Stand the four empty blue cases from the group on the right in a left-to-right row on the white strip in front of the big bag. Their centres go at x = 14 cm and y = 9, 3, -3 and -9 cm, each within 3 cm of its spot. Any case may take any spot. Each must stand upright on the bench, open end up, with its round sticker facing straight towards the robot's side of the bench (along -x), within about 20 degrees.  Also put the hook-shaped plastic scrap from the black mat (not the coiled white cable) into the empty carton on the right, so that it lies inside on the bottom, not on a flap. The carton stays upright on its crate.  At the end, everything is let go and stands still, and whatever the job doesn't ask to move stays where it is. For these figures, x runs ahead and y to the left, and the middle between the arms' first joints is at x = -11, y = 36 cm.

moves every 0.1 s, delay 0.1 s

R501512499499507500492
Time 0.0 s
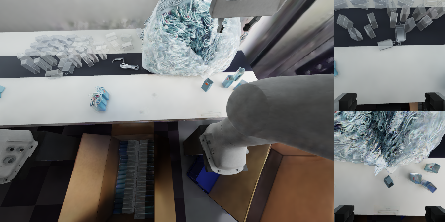C566 R557555351501600498600499505079e561468237 L322553345501600500600499500079e323468230

R501525497498514501494
R501537496497520501500
R501547495495523501500
R500552495494525501500
R500552496494525501500
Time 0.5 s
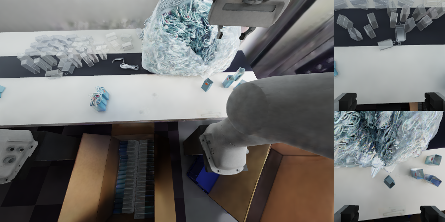C566 R557563350500600497599500487069e560467240 L322553345501600500600499500079e323468230

R500552497494525501500
R500551496494525502500
R500551496494525502500
R500550496495525502500
R500550495495525502500
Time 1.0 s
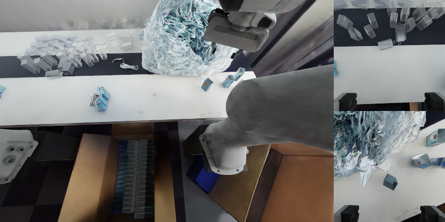C566 R558579348496600493590501457069e558463252 L322553345501600500600499500079e323468230

R500551495495525502500
R500538495495518501500
R500536495496517501500
R499533496496517501500
R499532496497516502500
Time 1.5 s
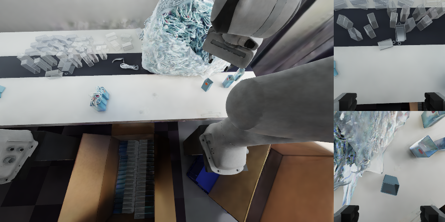C566 R559592347491599491577501436069e559461266 L322553345501600500600499500079e323468230

R499526496497512501500
R499524495497510501500
R499521496497510501500
R499520496498509501500
R499519496498508500500
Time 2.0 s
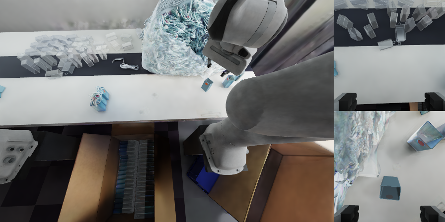C566 R559599347488599490567501426069e559461275 L322553345501600500600499500079e323468230

R499519496498508500500
R499518496498508500500
R498518496498508500500
R498516496498507500500
R497513496498505500500
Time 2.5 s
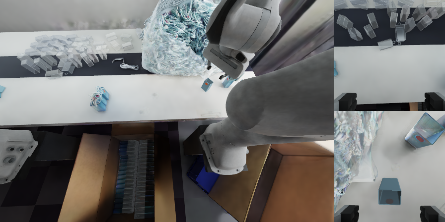C566 R559603347486599490561501421069e559462280 L322553345501600500600499500079e323468230

R497511497499503500500
R497509497
R496508498
R496508497
R497507497
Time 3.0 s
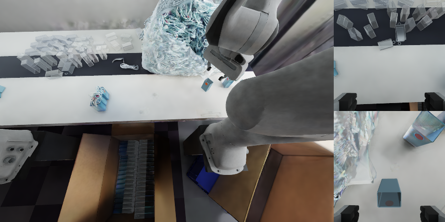C566 R559604346486599491559501419069e559462282 L322553345501600500600499500079e323468230

R498505497
R499503498
hold
hold
hold
